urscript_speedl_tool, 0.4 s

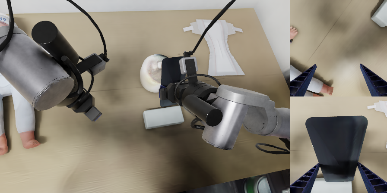R 195 568 264, -13 76 64, 98 -1 22, 88. L -94 542 181, 17 97 19, 75 0 -67, 102. Camera 709, 15 93 35, 99 -16 0

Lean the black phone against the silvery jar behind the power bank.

speedl(in_tool([0.006, -0.027, 0.021, -0.01, 0.09, 0.05]), a=5) # right
rq_move(138) # right
speedl(in_tool([0.000, 0.000, 0.000, 0.00, 0.00, 0.00]), a=5) # left
rq_move(0) # left
